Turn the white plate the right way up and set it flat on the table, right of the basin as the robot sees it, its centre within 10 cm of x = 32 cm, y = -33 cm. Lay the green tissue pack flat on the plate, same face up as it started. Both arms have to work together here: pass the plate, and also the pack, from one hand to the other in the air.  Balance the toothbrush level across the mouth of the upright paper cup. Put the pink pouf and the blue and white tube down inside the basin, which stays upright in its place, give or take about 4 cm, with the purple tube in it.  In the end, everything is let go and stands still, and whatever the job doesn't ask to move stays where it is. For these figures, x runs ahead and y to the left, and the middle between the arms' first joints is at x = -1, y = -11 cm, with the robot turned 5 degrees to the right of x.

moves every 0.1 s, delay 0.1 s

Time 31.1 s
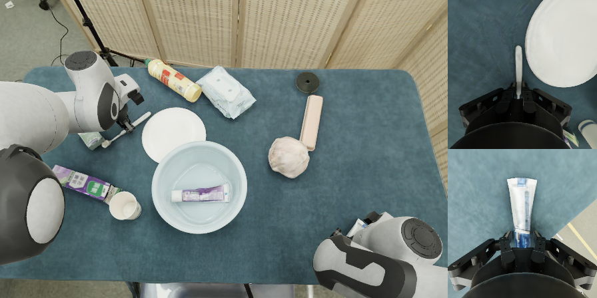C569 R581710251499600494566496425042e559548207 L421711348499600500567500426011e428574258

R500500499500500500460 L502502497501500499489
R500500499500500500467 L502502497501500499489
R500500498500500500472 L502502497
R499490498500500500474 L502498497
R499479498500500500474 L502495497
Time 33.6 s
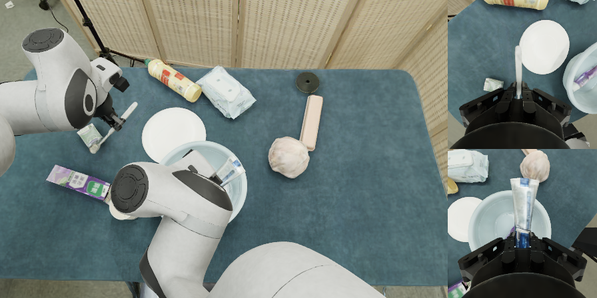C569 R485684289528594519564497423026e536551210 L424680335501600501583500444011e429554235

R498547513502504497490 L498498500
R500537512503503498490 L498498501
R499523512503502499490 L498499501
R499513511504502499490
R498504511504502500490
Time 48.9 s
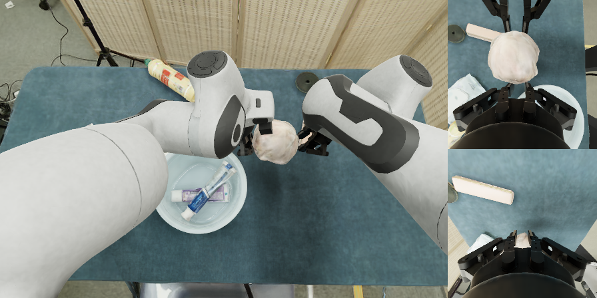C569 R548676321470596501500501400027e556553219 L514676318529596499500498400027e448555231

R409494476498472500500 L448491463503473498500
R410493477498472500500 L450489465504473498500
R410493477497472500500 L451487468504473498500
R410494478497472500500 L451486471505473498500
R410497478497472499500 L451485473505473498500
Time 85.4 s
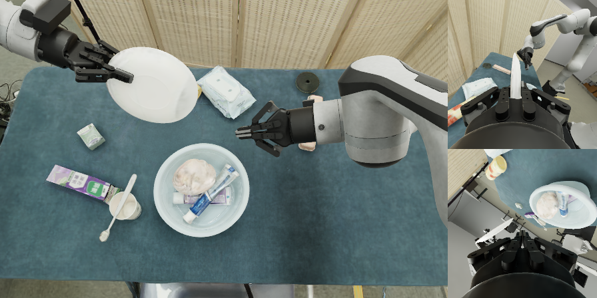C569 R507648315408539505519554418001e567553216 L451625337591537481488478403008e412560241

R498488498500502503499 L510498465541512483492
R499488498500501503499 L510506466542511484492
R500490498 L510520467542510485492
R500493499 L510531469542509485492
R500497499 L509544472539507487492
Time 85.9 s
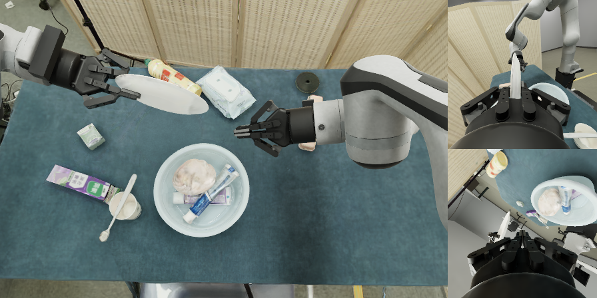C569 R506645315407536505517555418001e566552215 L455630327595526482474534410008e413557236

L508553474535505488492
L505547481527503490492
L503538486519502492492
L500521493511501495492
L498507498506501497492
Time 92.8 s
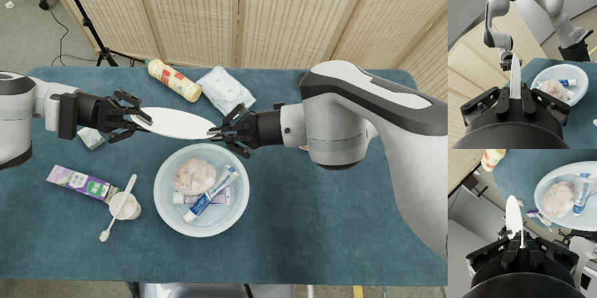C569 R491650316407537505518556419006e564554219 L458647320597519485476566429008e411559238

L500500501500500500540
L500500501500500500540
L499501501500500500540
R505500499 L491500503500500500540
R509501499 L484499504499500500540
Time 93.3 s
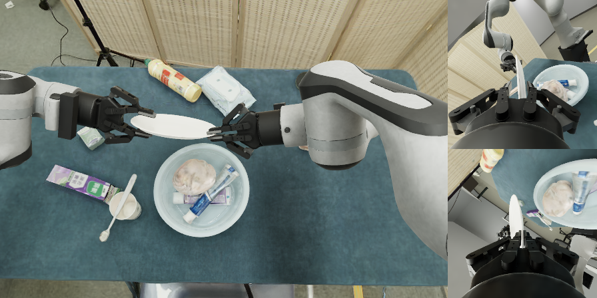C569 R491650316407537505517554417005e565554219 L458646320597519485476567430047e410558238

R521499494504499499495 L467496506499500501538
R533497488506499499495 L453495508499500501529
R547491473511498498495 L441504514499501506520
R557486461516497497495 L435514519498502511510
R565489448521497495495 L433533527496504519500
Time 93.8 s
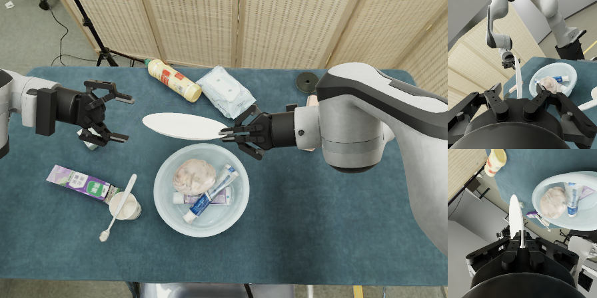C569 R500649314407537508516557420005e564553215 L446644321596524485473567431084e408559238

R568493440524497494495 L433547533495506524500
R568504436526498493495 L434559539494507529500
R566512434526498493495 L434567544494507532500
R564521435526497493495 L435570547495507534500
R562527437525497493495 L434571547495507535500
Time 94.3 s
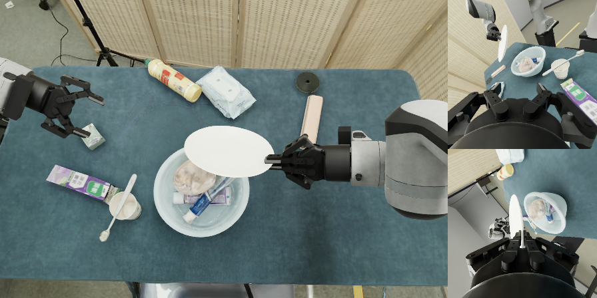C569 R526650296410540517522575437005e557547201 L420659329581554477447551432085e404567245

R559533440525496494495 L433571547495507535500
R556536443524496494495 L432570547495507535500
R553541447523496495495 L434568545495506533500
R552545450523496496495 L437565544495506532500
R549553454522496496495 L450554537496504525500
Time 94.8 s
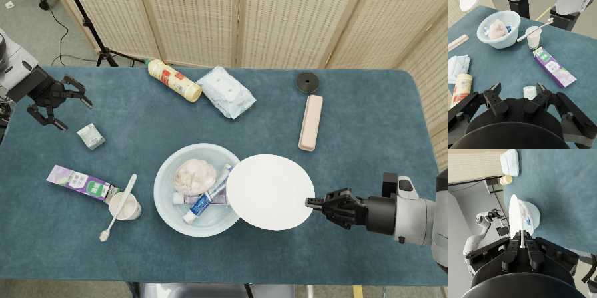C569 R549663276414543526531586460005e559546196 L396680341548581466424519438085e404581259

R548562458521496496495 L462544531497503519500
R540569465517496497495 L476531523499501512500
R532573471515496498495 L484521517499499507500
R520569482511496498495 L489514512500498504500
R512565490508496499495 L492510509500498503500
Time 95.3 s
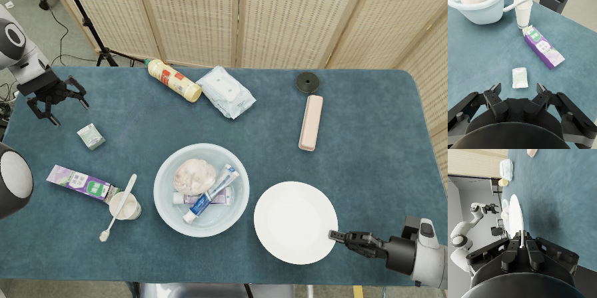C569 R566684261417544534538590477005e577551201 L386690348530587462419503442085e405593266

R505554497505496497495 L494510506
R501545500502496495495 L495510505
R499536501501496492495 L496510504
R498529501500496491495 L498509503
R497524502500497490495 L499505502
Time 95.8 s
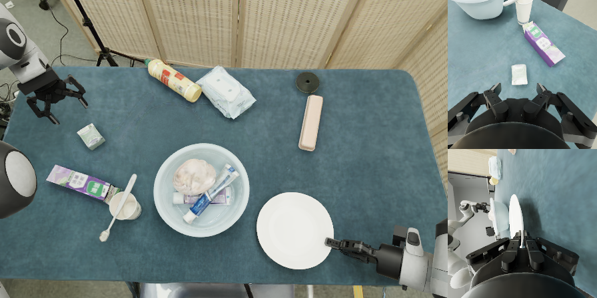C569 R569701259419548533543587479005e591559207 L385692349529588463420501441085e405595267

R496522503500498490495
R496520502500498491495 L500498500
R495518499500498493495 L500496499
R495514498501498495495 L500497498
R495512497501498496495 L501498497
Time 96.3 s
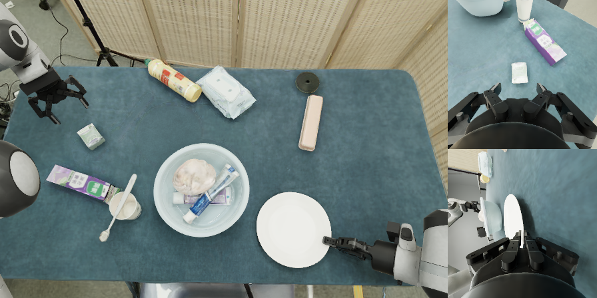C569 R569706260423556531551583477005e590559210 L384693350529588463420501440085e404597268

R495511496501499497495 L501498497
R495511496501499497495 L501498497
R495511496501499497495 L501498497
R496511496501498496495 L501498498
R496511496501498497495 L501498498
R496509497500498498494 L501498498
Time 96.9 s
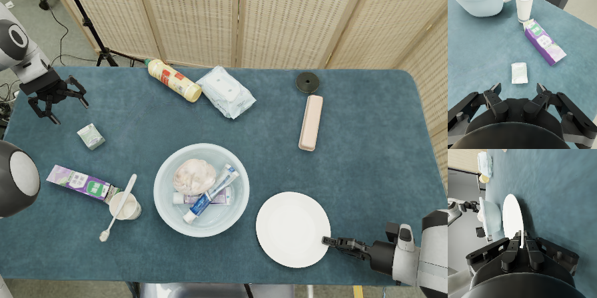C569 R569706260424557531552582478006e590559210 L384693350529588462420501440085e404597268

R496507497 L501498498
R498505497 L501499498
R499503498 L501500498
L501500498
hold
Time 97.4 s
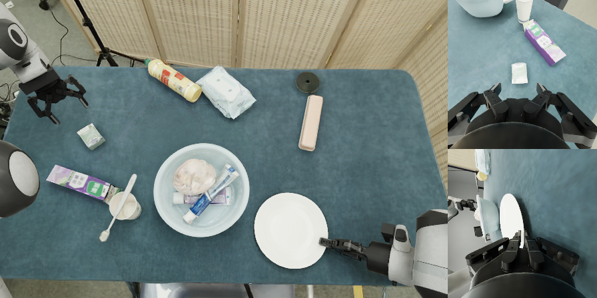C569 R568708260424557530553582479007e591560211 L385693350529588462420501440085e404597268

hold
hold
hold
hold
hold
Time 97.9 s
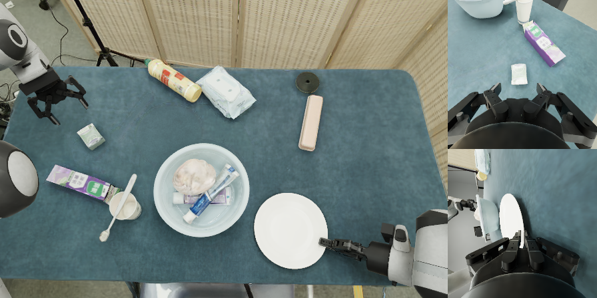C569 R568709260424557530553582479007e591560211 L385693349529588462420501440085e405596268

R501499500500500499514 L500505500
R501499500500500499509 L501509499500499500500
R503499499500500499509 L502519497500497500500
R502496500 L504528495501495500500
R508493497 L506535494501495500500
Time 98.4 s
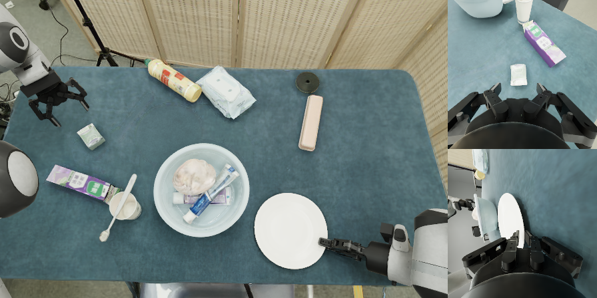C569 R568709259425559530555581478016e591560211 L385695348529588462420500440085e405596268

R513491495 L508538492501495499500
R520486493 L510533493501495499500
R527481492 L511528495502496499500
R528469493501502503500 L510520498502497499500
R526457494500503503500 L509514500502497499500
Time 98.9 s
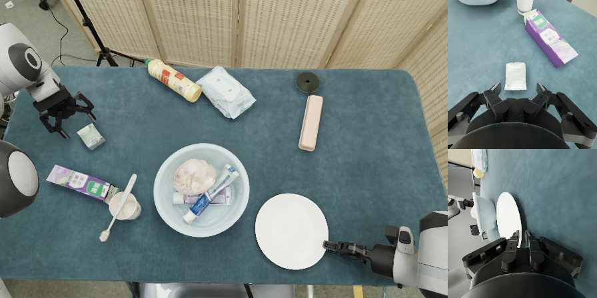C569 R573709257425560528557580480016e590559209 L386708344529588462422499438085e405596268

R519445497500503504500 L508507503502497498500
R513436498500502504500 L506503505502497498500
R506441499500502503500 L505501506502498498500
R502449497499502503500 L504500506502498499500
R498464495499502503500 L504500506502498499500
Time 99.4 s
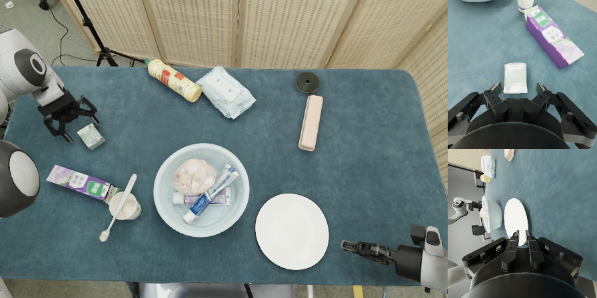C569 R580695257426560530557580480016e583553203 L387709343530588462422499437085e405596268

R496474494499502504500 L504500506502498499500
R496482494499502504500 L504501505
R496485494499502504500 L503501503
R497485495499502504500 L502501501
R498485496499502504500
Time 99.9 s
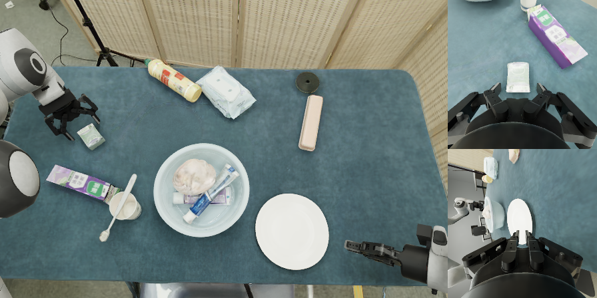C569 R579692256426560530556580479016e578551200 L388709345531588464423501436085e405596268

R499486497499501504500
R499489498
R499494499
R499498500
hold
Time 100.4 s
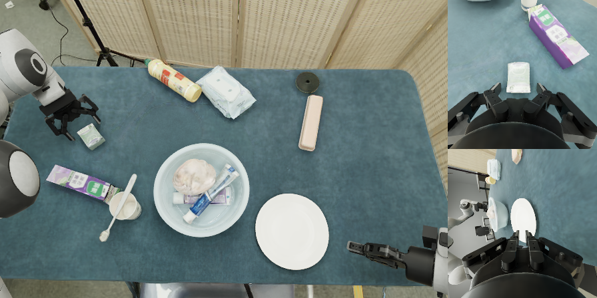C569 R579688255424558530554582478016e577550199 L389709344531588464423501436085e405596268

hold
hold
hold
hold
hold
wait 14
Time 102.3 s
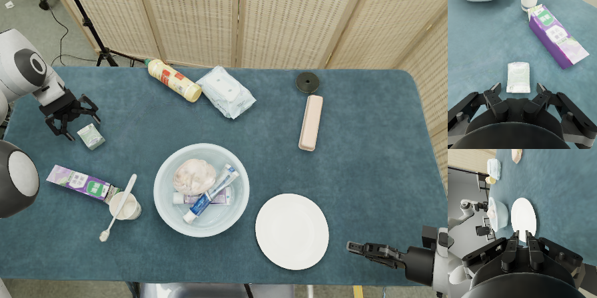C569 R579688256424558530553582478016e577550199 L388709344531588464423501436085e405596268

R500501500501500499540 L500500500500500500460
R500500500501500499540 L500500500500500500460
R500500499501500499540 L500500500500500500460
R500500499501500499540 L500500500500500500460
R500500499501500499540 L500500500500500500460
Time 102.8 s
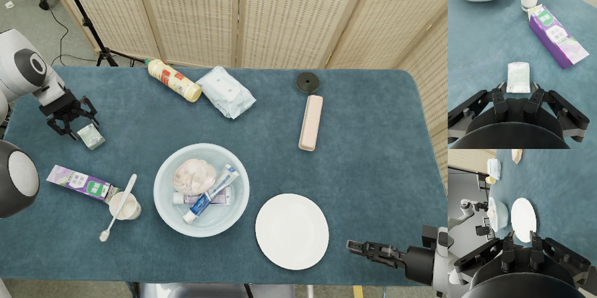C569 R579688256424558530553582478045e577550199 L388709344531588464423501436052e405596268

R500500499500500499540 L500500500500500500460
R500500499500501500531 L500502500500500500460
R500500499500501500523 L500501500500500500460
R500500499500501500514 L500501500500500500460
R500500499500501500505
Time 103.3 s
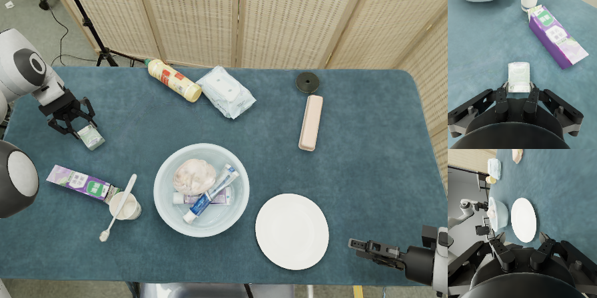C569 R579688256424558530553582479082e577550199 L388709344531588464423501436046e405596268

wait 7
L500494500
R500499501 L500486500
R491496505497502500500 L507470497500498500490
R483493509493504500500 L514454493500497500490
R463485517485509500500 L533444481500493500490
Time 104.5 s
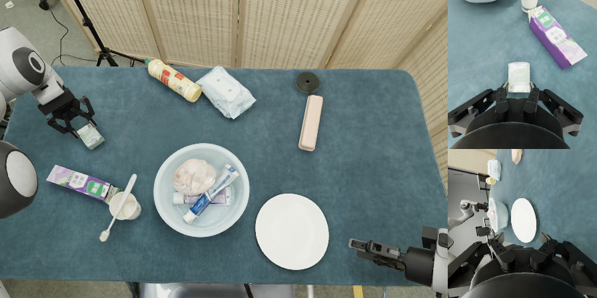C569 R578688256424557531552582477085e574549199 L389706345531588465424501435046e406591265

R445478524477513499500 L549440471500489500490
R429471530471516498500 L566444459500486501490
R421466531468518497500 L576451452500484502490
R419464530467520497500 L581457446500482502490
R421463528467522496500 L582460443500481502490
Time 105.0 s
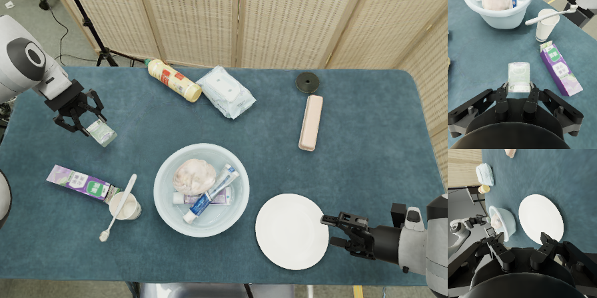C569 R555680268428564526543571443085e557546193 L411688336537588471435502424046e414572254

R423464528468524496500 L580462442500481502490
R424465529469525496500 L577463443501481502490
R423466530470526496500 L576464445501480501490
R422465532471526496500 L575464447501480501490
R421464536471527497500 L575466448501480501490
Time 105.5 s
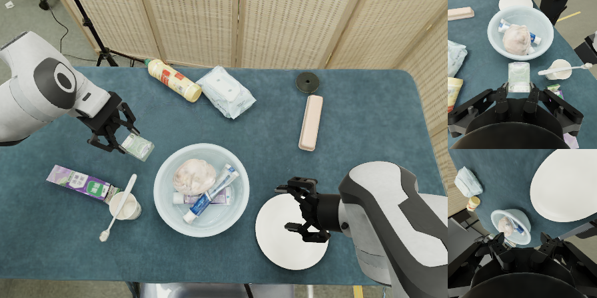C569 R529669278437575519525544414085e538546181 L439678320542588478453501412046e424555235

R419464538472528497500 L575467450501481500490
R420466538473528497500 L571470453501482500490
R421468537473527497500 L566472457501483499490
R429479533477522497500 L549478467501486500490
R436489530481518499500 L535482476501489500490
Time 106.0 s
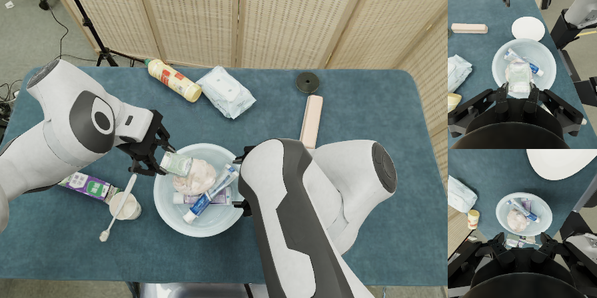C569 R499656291448584514491511401085e532547179 L469668302546588488475500403046e431546213

R450506523487512501500 L518487487501493500490
R461519518491507502500 L508491495501496499490
R470526514493503503500 L503493500
R473528511494501503500 L503494503
R476521510496500503500 L503494504
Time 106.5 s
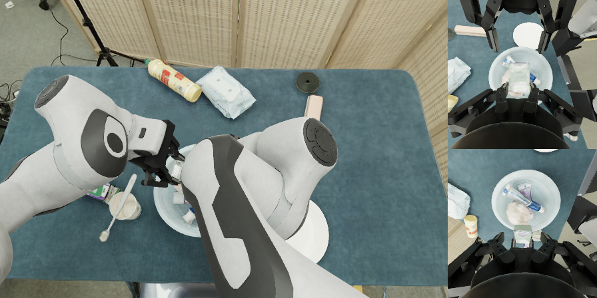C569 R488662295451587512480502402085e536546188 L472667298546589491480500402046e433545205

R478514510497500503500 L504493504
R481506509497500503500 L503494504
R484501508497500503500 L503494503
R486498506498500502500 L503496503
R487496506 L502497502
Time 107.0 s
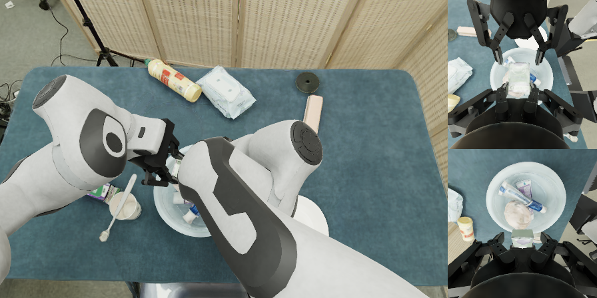C569 R485666297450586511480501402085e541547197 L473666298546588492480501402046e433545205

R488496505 L502499501
R488496504
R490497504
R493499503
R497500502
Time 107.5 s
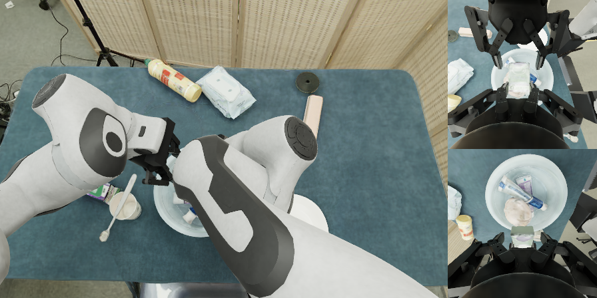C569 R482665298449586510480500402085e542547198 L473665299547588492481502402046e433545205

hold
hold
hold
hold
hold
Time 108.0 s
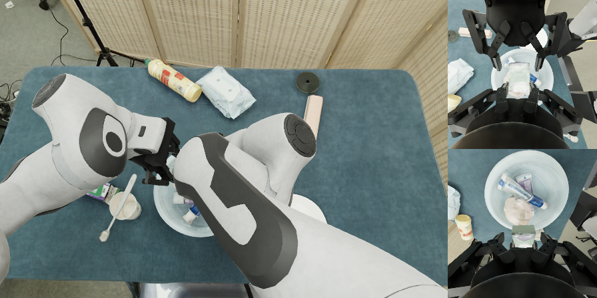C569 R482665298449585509480499402085e543547200 L473665299547588492480502402046e433545205

hold
R501500499500500500460
R502500499500500500460
R502500499500500500460
R502500499500500500460
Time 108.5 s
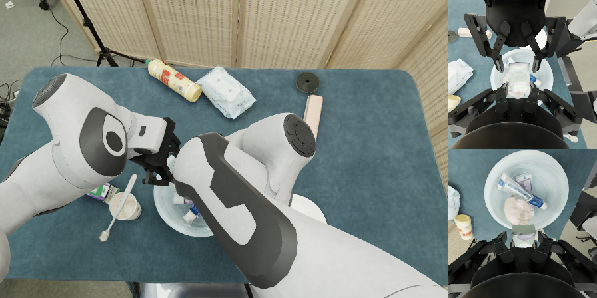C569 R482665298449585509480499402068e543547200 L473665299547588492480501402046e433545205

R501500499500499500460
R501500499500499500460
R502500499500500500460
R502500499500500500460
R502500499500500500460
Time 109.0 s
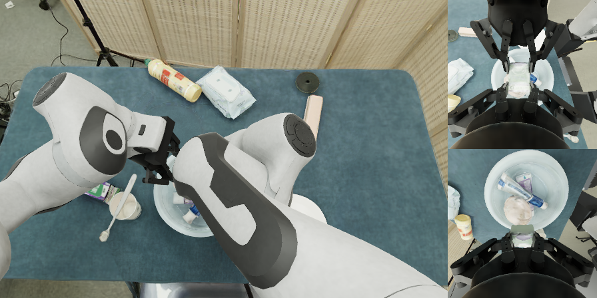C569 R482665298449585509480499402044e543547200 L473665299547588492481501402046e433545206

R502500499500500500460
hold
hold
hold
hold
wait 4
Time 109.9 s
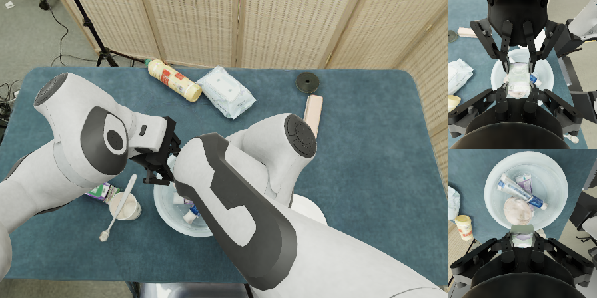C569 R482665298449585509480499402044e543547199 L474665299547588492480501402046e433545206

L498499499
L498499499
L498499500
L498499500
L498499500
L498499500
L498499500
L498499500500500500539
L498499500500500500539
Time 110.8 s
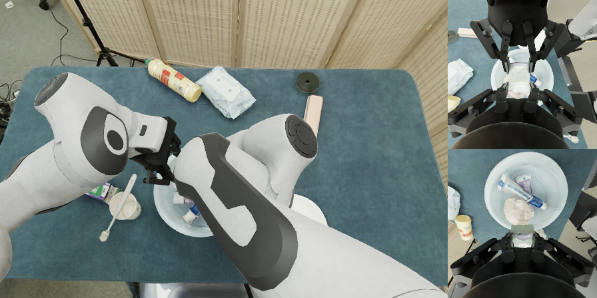C569 R482665298449585509480499402044e543547199 L474665299547588492480501402046e433545205

R501500500 L495496500500500500539
R502500499 L491493501500500500532
R515499494 L482486504500500501522
R527498488 L474479506500500501513
R550499479 L465470508
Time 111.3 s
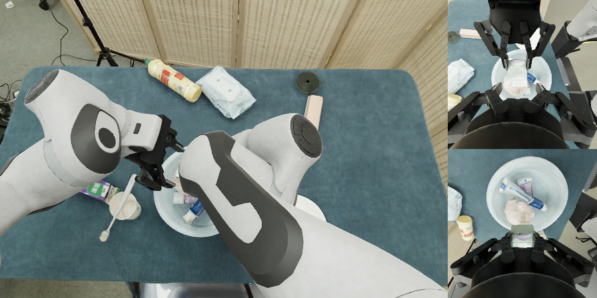C569 R486666298448585509481499402044e542547197 L470662298547588491480501402085e432545202

R568500471 L460463511
R579508464 L460461513
R583515459 L462463514
R581525456 L471472512
R578533456 L479481511
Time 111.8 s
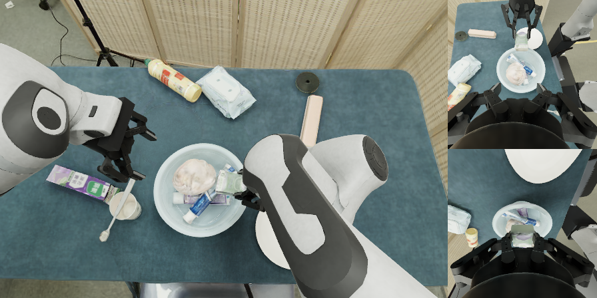C569 R514669287448585509480499402044e539546187 L456647300548588492482501402085e430544196

R574541458 L489492509
R571547460 L495499508
R567554463 L498502508
R564561466 L499503508
R554566474 L499503508
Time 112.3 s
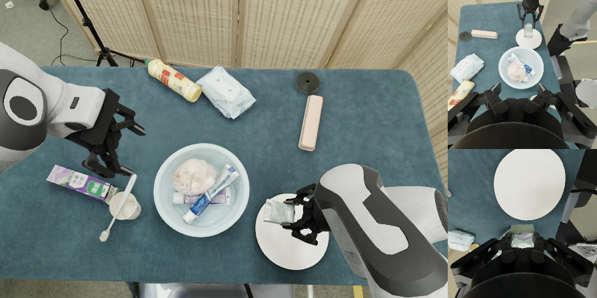C569 R543684272449585512479501402044e544546190 L453645301547588492482501402085e430544195

R543568480498498500490 L499503508
R526561489497498500490 L500503507
R513553495497498500490 L501504506
R503540503498498500490 L501503503
R500530507 L502502501
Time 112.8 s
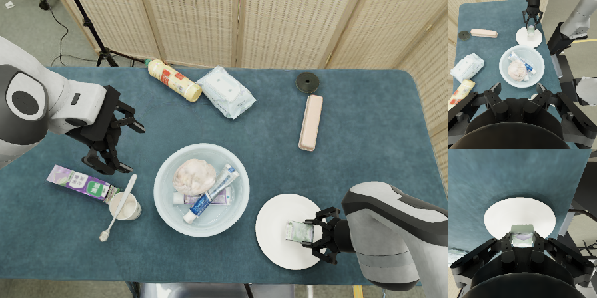C569 R554702264449585510480500402044e560548204 L453645303547588491481501402085e430544197

R499521509 L502500500
R499516508 L501499499
R499512507 L501498499
R500510506 L500498499
R500509506 L500499499
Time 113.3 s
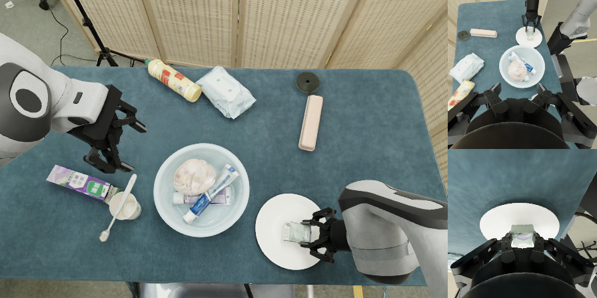C569 R554706265448585509481499402044e565550209 L453646303547588491480501402085e430544198

R500508506
R500508506 L500499498
R500508505 L500499498
R499508505 L500499498
R498506503 L500499498
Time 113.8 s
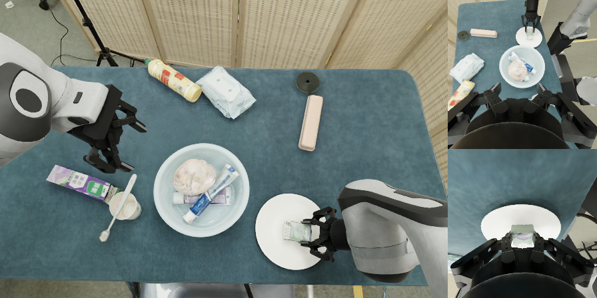C569 R554707266449585510480500402044e566550210 L453646303547588491480501402085e430544198

R497504502
R498501501
R498499501
R499498500
R500498500 L500501498
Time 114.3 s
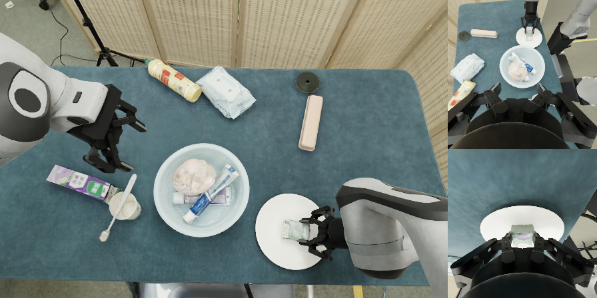C569 R554708267449585509480499402044e568552212 L453645303547588491480501402085e430544198

R500498499 L500501498
R501498499 L500501499
R501498499 L500501499
R501498499
R501498499
R501498499
R501498499
R501498499
R501499499
R500499498
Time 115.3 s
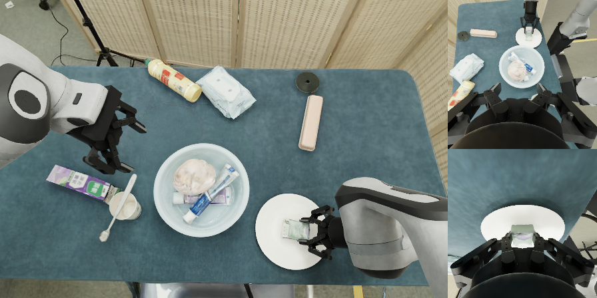C569 R554708267449585510481500402044e568552212 L453645303547588491480501402085e430544197

R500499498
R499500498
R499500498
R499500498
hold
R500499500499500500533
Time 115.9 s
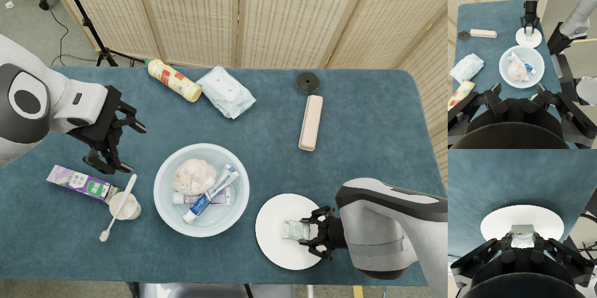C569 R554708267449586510481499402044e567551212 L453645303547588491480501402085e430544197

R500499500499500500533
R501498500500500500533
R502496500500500501526
R506488498500500501517
R511480497499499501508
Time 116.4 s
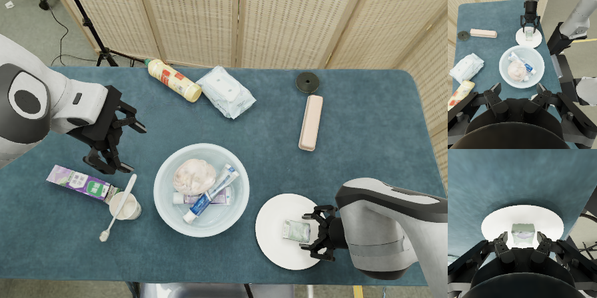C569 R554707267450586510480500402073e566551210 L453645303547588491480501402085e430544197

R518462495
R525448493
R529435491
R531428489
R525439488
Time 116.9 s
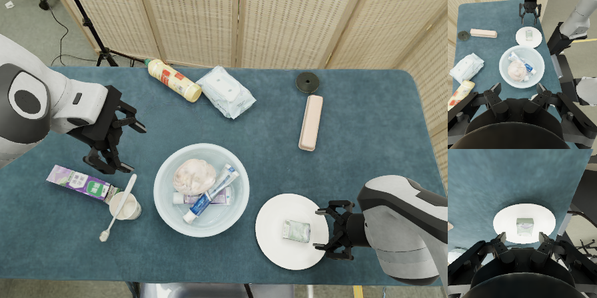C569 R561693267448585509481499402077e558547200 L453645303547588491480501402085e430544197

R519453488
R510473489
R505489490
R503498491
R502501492
